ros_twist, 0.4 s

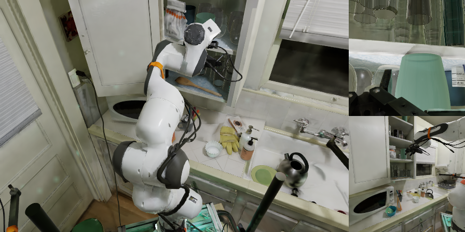R 503 -267 705, 78 -37 -51, 43 90 -1, 88. Camera -440 91 1193, 71 -17 -68, -24 -97 0

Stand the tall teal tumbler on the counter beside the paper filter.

twist: {linear: {x: -0.001, y: 0.000, z: 0.000}, angular: {x: -0.02, y: 0.01, z: 0.00}}
gripper: {position: 0.088}
